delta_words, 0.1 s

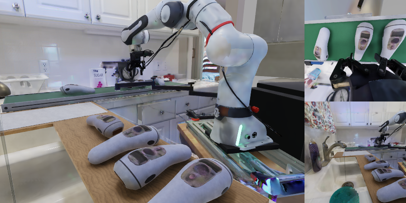R -117 111 1320, 2 99 12, -83 8 -55, 85. Camera 237, 0 22 97, 100 0 0

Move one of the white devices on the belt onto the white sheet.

R right 12 down 11 near 1 tipnear 2 cw 8 tipleft 3 close 9
